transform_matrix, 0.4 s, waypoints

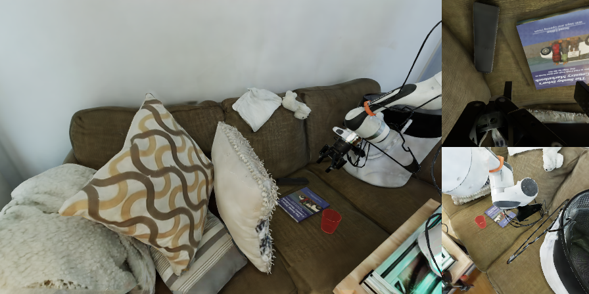R 509 -198 321, 13 48 -87, -95 30 2, 71. Camera 60 720 998, 69 -45 -56, -51 -86 6
matrix: -0.269 -0.954 0.133 0.509 -0.826 0.300 0.477 -0.198 -0.495 0.018 -0.869 0.321; gripper: 0.071

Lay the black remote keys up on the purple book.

matrix: -0.396 -0.899 0.187 0.573 -0.815 0.438 0.378 -0.232 -0.422 -0.002 -0.907 0.246
